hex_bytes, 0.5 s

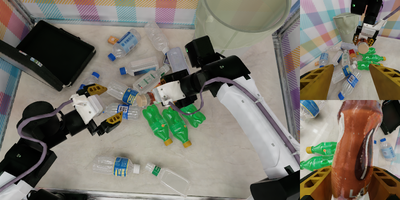R 58 589 205, -54 84 4, -38 -29 88, 55. L -108 517 156, 76 31 58, 57 11 -81, 76. Camera 753, 0 95 30, 100 0 0

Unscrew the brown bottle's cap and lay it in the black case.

8058008047F88058057D68118BB85976A8118312FC
